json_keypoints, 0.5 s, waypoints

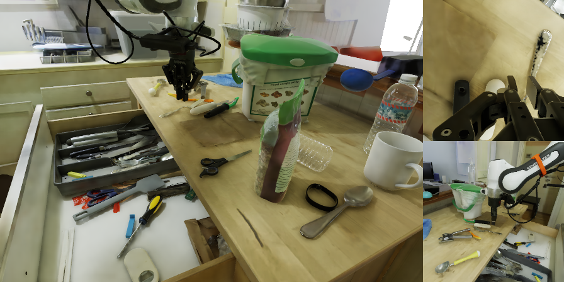R 616 -14 61, 0 -1 -100, -28 96 -1, 20. Camera 190 -602 307, 60 64 -48, 74 -67 5
{"arm": {"points": [615.7, -13.6, 181.5, 621.8, -33.5, 61.6, 610.6, 5.0, 61.4]}}

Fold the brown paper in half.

{"arm": {"points": [577.8, -95.2, 186.9, 596.4, -107.6, 66.9, 559.3, -83.3, 66.9]}}
